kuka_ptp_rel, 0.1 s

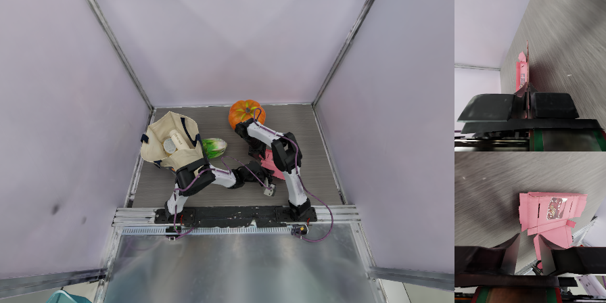R joints 33 127 102 -80 25 52, 312 -157 48, 3 -48 -87, -27 -85 46, 43. L joints -67 118 60 36 15 66, 201 -206 66, 10 -93 -36, -55 25 -80, 2. Camera -170 16 951, 50 2 -87, -1 -100 -3

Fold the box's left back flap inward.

R: GRIP(42.9)
L: PTP_REL {A1 0.00, A2 0.04, A3 0.05, A4 0.00, A5 0.00, A6 0.00}
L: GRIP(0.0)
